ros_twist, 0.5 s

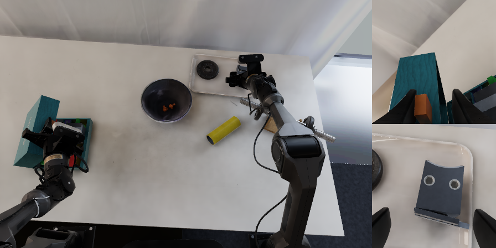R 594 -238 80, 67 2 -74, 4 -100 1, 81. L 317 368 171, 88 36 -30, 0 -64 -77, 34. Camera 17 0 867, 42 -3 -91, 4 -100 5

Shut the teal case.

right_twist: {linear: {x: 0.000, y: 0.000, z: 0.000}, angular: {x: 0.00, y: 0.00, z: 0.00}}
right_gripper: {position: 0.082}
left_twist: {linear: {x: -0.003, y: -0.074, z: -0.104}, angular: {x: 0.59, y: 0.47, z: -0.41}}
left_gripper: {position: 0.034}
